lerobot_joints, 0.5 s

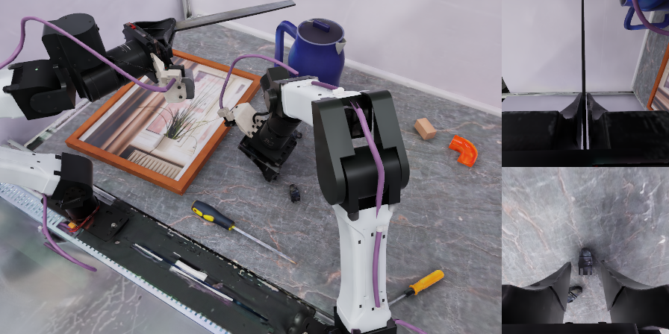R joints 44 120 88 -45 -14 -44, 289 4 24, -1 33 -94, 100 1 -1, 43. L joints -46 36 37 0 -29 90, 261 200 337, 95 -30 0, 0 0 -100, 5. Camera -205 -227 716, 54 31 -78, 50 -87 0
{"right_j1.pos": 43.9, "right_j2.pos": 119.9, "right_j3.pos": 87.8, "right_j4.pos": -45.0, "right_j5.pos": -13.9, "right_j6.pos": -44.5, "right_grip.pos": 51, "left_j1.pos": -45.7, "left_j2.pos": 36.3, "left_j3.pos": 36.5, "left_j4.pos": 0.2, "left_j5.pos": -28.7, "left_j6.pos": 90.5, "left_grip.pos": 6}

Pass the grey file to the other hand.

{"right_j1.pos": 43.0, "right_j2.pos": 113.9, "right_j3.pos": 88.9, "right_j4.pos": -49.5, "right_j5.pos": -15.7, "right_j6.pos": -46.0, "right_grip.pos": 70, "left_j1.pos": -45.7, "left_j2.pos": 36.3, "left_j3.pos": 36.5, "left_j4.pos": 0.2, "left_j5.pos": -28.7, "left_j6.pos": 90.5, "left_grip.pos": 0}
